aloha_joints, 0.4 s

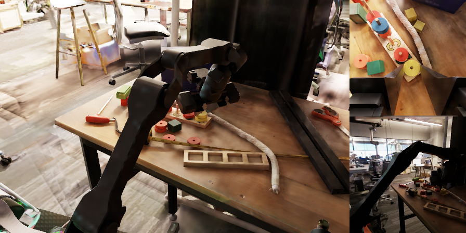R joints -9 133 123 -66 -25 -59, 510 -11 40, 29 38 -88, 79 -61 0, 33. Camera -299 -334 519, 77 40 -50, 46 -89 0
[-0.164, 2.315, 2.142, -1.153, -0.437, -1.024, 0.38]

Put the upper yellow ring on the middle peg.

[-0.149, 2.326, 2.236, -1.236, -0.428, -1.009, 0.30]
